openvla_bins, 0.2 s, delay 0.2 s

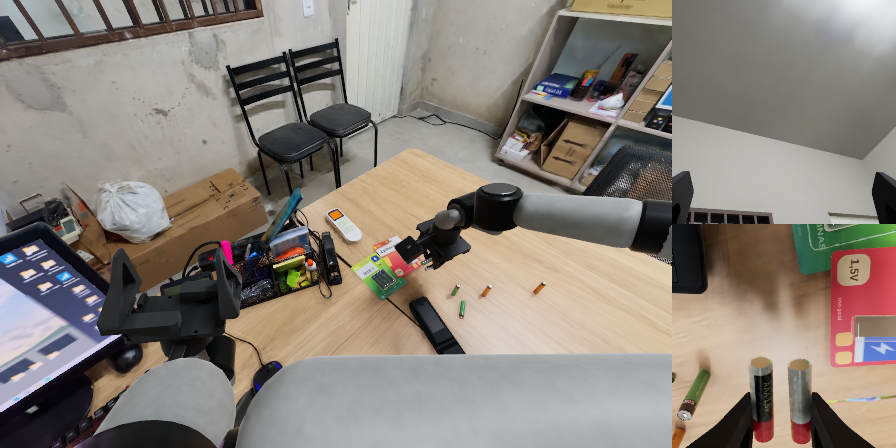R 228 87 638, 2 69 72, -42 -65 64, 27. L -175 38 289, 16 -85 -50, 96 1 28, 89. Base. Camera 602, -2 -70 -72

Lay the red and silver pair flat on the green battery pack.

105 131 130 127 122 121 47 128 128 128 128 128 128 252 128 128 128
